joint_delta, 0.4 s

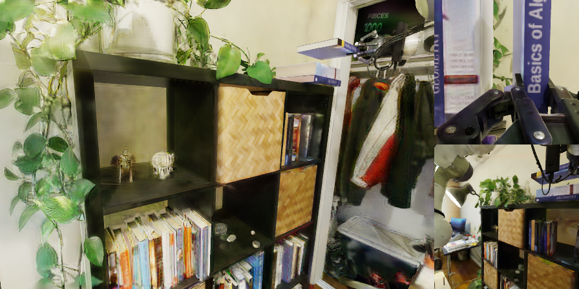R joints -136 -23 63 -112 110 84 -12, 511 -372 145, 95 31 -1, 1 1 100, 25. Camera 79 696 -103, 77 -61 -19, -62 -79 3

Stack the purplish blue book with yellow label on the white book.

R511471517461550554481475
